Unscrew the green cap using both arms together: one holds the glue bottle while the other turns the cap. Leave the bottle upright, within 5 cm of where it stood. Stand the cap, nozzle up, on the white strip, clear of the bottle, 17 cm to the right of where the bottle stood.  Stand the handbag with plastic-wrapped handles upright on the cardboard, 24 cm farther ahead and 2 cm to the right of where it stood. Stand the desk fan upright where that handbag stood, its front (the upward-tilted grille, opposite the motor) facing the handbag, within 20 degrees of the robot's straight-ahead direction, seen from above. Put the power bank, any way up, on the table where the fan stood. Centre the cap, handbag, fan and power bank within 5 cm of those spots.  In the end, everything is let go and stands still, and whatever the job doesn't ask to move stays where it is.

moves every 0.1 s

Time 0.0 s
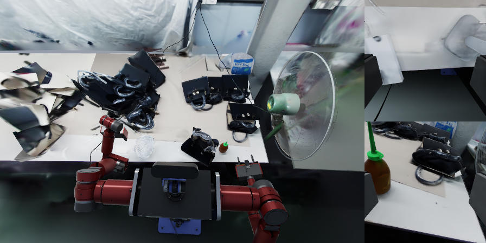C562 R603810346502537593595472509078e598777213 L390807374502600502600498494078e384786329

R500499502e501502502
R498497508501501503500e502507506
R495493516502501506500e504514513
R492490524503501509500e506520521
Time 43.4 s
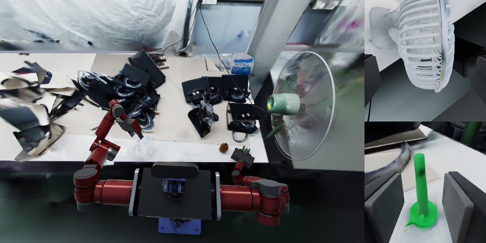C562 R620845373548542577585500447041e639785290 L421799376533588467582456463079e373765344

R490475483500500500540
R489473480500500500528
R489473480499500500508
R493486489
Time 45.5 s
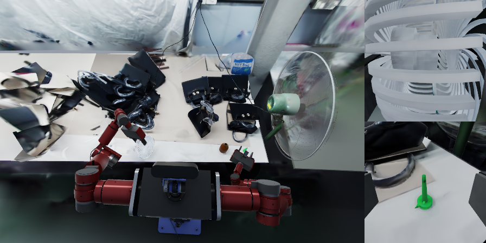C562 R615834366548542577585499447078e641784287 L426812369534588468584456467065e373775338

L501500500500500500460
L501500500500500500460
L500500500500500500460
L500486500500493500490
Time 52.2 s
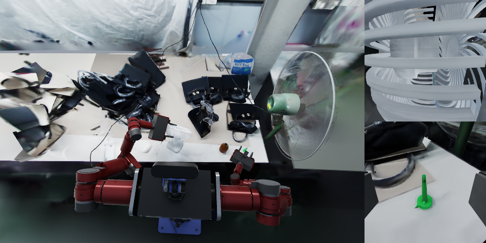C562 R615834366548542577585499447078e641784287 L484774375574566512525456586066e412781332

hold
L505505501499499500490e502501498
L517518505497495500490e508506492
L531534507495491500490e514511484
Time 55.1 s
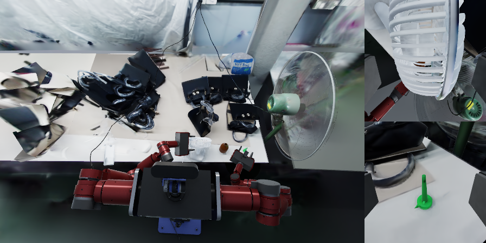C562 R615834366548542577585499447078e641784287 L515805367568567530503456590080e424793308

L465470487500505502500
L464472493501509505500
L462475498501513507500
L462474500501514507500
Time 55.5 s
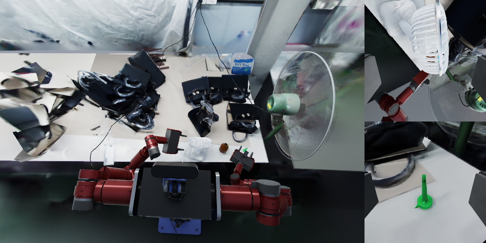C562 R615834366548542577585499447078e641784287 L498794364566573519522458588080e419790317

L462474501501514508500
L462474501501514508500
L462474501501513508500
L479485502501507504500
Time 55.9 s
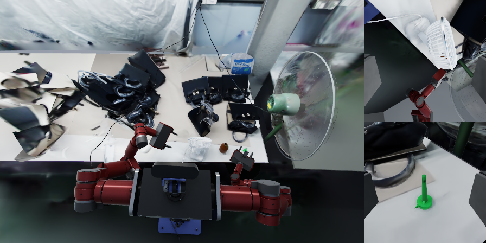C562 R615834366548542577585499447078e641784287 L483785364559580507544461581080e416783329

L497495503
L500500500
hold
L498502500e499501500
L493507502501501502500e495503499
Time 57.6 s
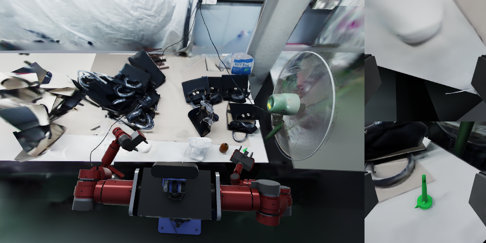C562 R615834366548542577585499447078e641784287 L421830369532595502580471553080e375795313

L428528488502512511500e460498478
L429523487502512511500e462495478
L432518486501512511500e464492479
L436513486500512510500e467490481
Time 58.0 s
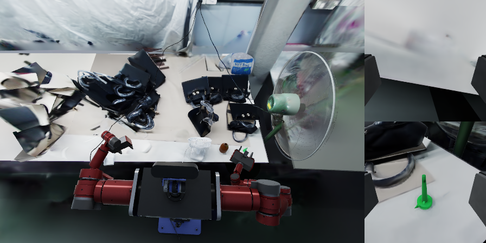C562 R615834366548542577585499447078e641784287 L391839365517598501592483535080e358793305

L440508487500512510500e470489483
L446504488501511509500e473489484
L453501489500510508500e477489486
L460500491499509507500e481489490
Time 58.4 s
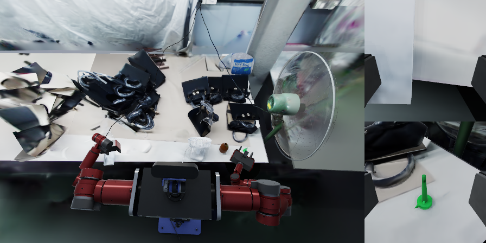C562 R615834366548542577585499447078e641784287 L369841361505600500598495518080e348788299

L468499494500507505500e485491492
L477498495500505504500e490494493
L488499496500503503500e494496497
L496500498e498498499
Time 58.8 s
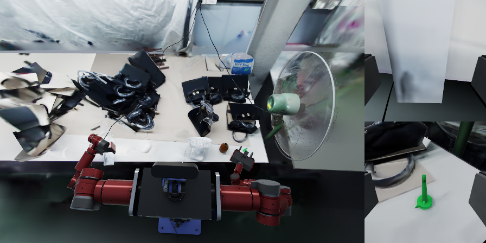C562 R615834366548542577585499447078e641784287 L361840360500600500599500512080e343786297

hold
hold
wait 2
L498506500
L496511500
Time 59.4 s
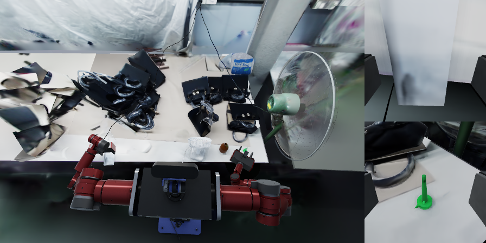C562 R615834366548542577585499447078e641784287 L360841360500600501599500512080e343786296

L496513499499500499500
L496513498
L497508499
L499509499
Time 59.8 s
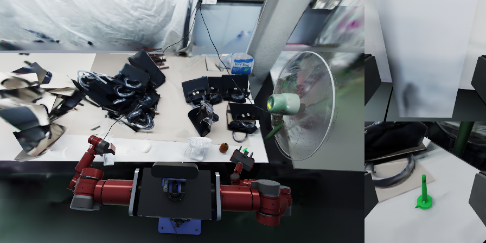C562 R615834366548542577585499447078e641784287 L358846359500600500599500512080e343786295

L500513500
L500514499
L500513499e508507498
L501509499e508506499
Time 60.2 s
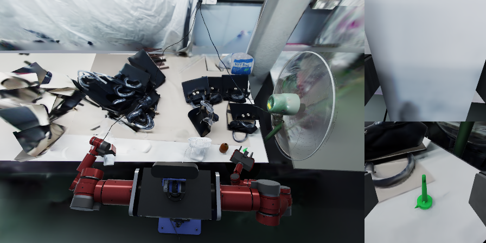C562 R615834366548542577585499447078e641784287 L358852359500600500599500511080e346788294

L502504500500500500460
L500501500500500500460
L500500500500500500460
L500499500500500500460
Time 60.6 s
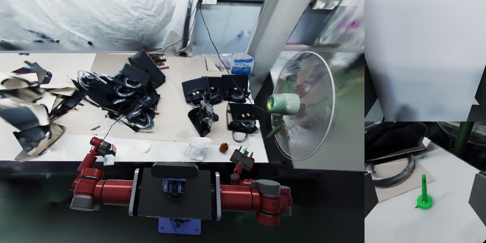C562 R615834366548542577585499447078e641784287 L358852359500600500599500511070e346788294

L500500500500500500460
L511487502
L522474503
L529474507
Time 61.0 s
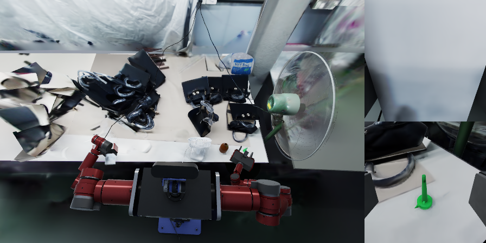C562 R615834366548542577585499447078e641784287 L365846360500600499599500512070e348789297

L534477508
L521487506
L506497503
hold
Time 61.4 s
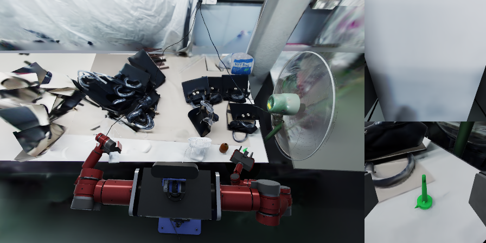C562 R615834366548542577585499447078e641784287 L371841361500600500599500511070e350790301

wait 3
L507502501499500500490e503501504
L526509504498501498490e513505511
L550516509497503497490e526509520
L569517512497505498490e537510528
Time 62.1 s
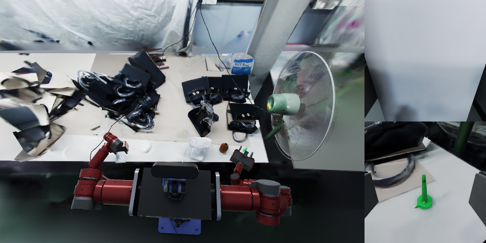C562 R615834366548542577585499447078e641784287 L387846363502600496600499509070e359792307

L581512515499507499490e544507532
L583505515501508500490e546503533
L577498514503509501490e544499530
L561494512504508501490e536496523
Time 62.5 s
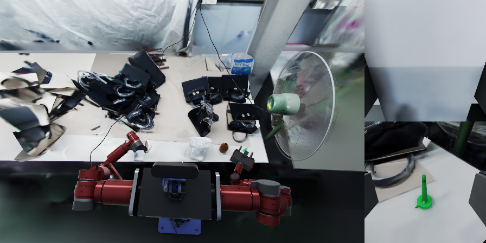C562 R615834366548542577585499447078e641784287 L420848367500600498600500497070e377793318

L537494508503505501490e522497514
L514497503e508498505
L503499501
hold
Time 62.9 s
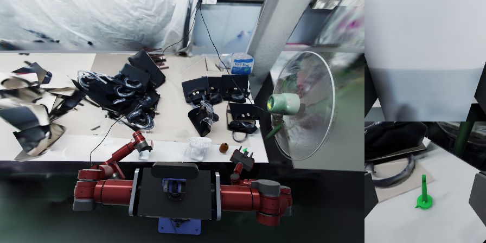C562 R615834366548542577585499447078e641784287 L426847369500600500600500494070e382793321

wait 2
L500506500
L500512500
L499514499
L499509499
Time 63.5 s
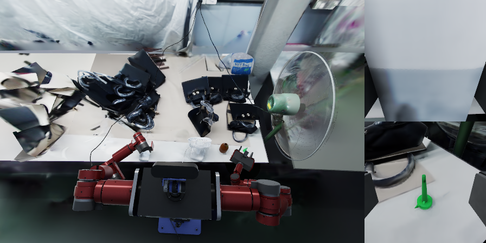C562 R615834366548542577585499447078e641784287 L426851369500600500600500494070e381793320

L499503499500500499514
L500501499500501499509
L499501499500501500505
hold
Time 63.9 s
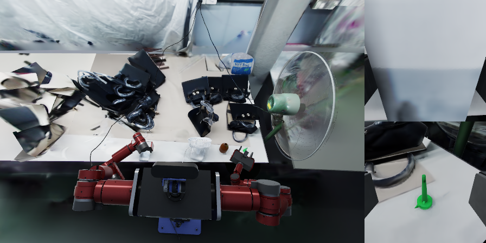C562 R615834366548542577585499447078e641784287 L426852368501600500600499494080e381793320

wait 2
L500480500
L500460500
L491458502
L481461502
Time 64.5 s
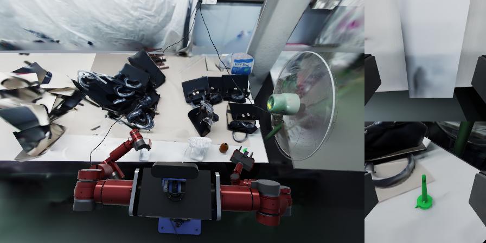C562 R615834366548542577585499447078e641784287 L423837368500600499600500493080e380791323

L472465502
L468469502
L481483502
L495496502
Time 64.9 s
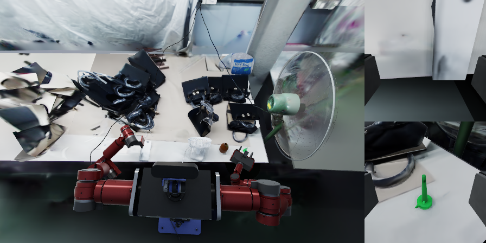C562 R615834366548542577585499447078e641784287 L414827369501600500600499494080e374788325

hold
hold
hold
hold
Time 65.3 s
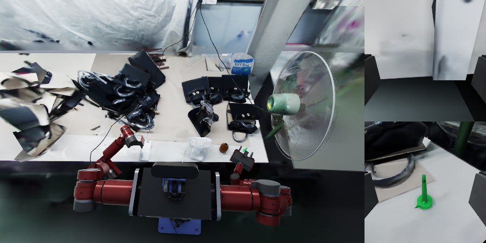C562 R615834366548542577585499447078e641784287 L414827369501600500600499494080e374788325

hold
hold
hold
hold
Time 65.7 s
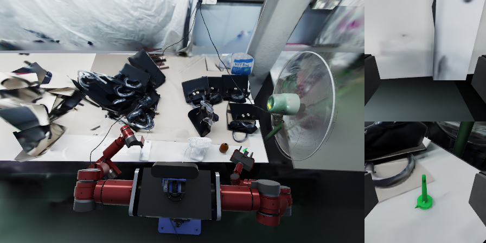C562 R615834366548542577585499447078e641784287 L414827369501600500600499493080e374788325

hold
hold
hold
hold
